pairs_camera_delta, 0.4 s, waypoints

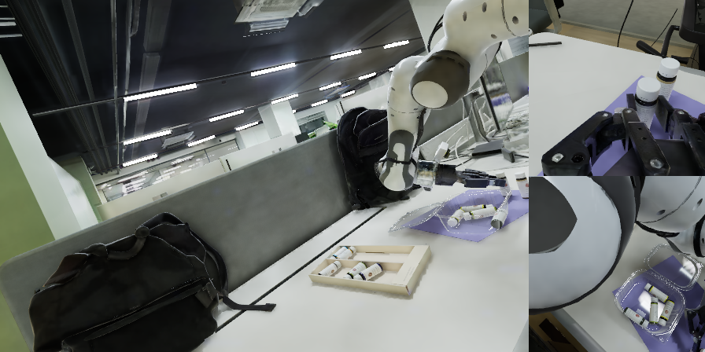R 727 16 807, 81 14 -56, -58 27 -77, 23. Camera 391, -38 -93 -6

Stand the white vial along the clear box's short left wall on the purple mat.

position x=+0 y=+1 z=+0 rotation rx=+0.0 ry=+0.0 rz=+0.1 grip=-19
